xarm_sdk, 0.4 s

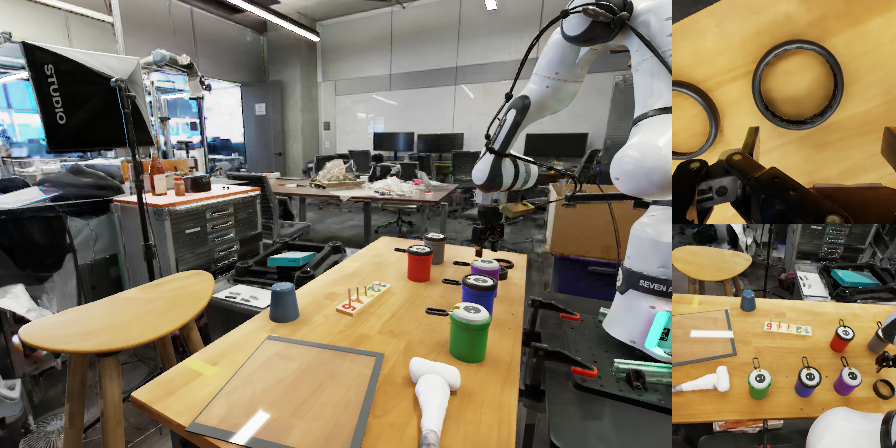R 326 -329 70, -1 1 -100, 43 90 0, 82. Camera 251 832 426, 46 -86 -23, -88 -48 -1
arm.set_servo_cartesian([326.3, -329.3, 69.7, 179.9, -0.8, 154.8])
arm.set_gripper_position(846)

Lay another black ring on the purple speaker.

arm.set_servo_cartesian([334.7, -345.4, 34.1, 179.8, 0.3, 155.6])
arm.set_gripper_position(850)
